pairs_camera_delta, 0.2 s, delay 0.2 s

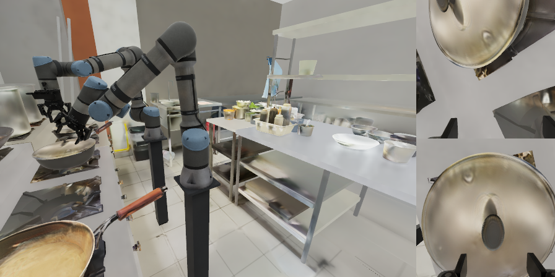R -819 -96 976, -1 94 33, -95 10 -30, 66. L -653 0 820, -61 75 25, 79 57 21, 88. Camera 461, 1 -94 -33

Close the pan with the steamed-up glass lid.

R: position x=+0 y=-17 z=-6 rotation rx=-0.1 ry=+0.0 rz=+0.1 grip=-1 | L: position x=+0 y=+0 z=+0 grip=-1
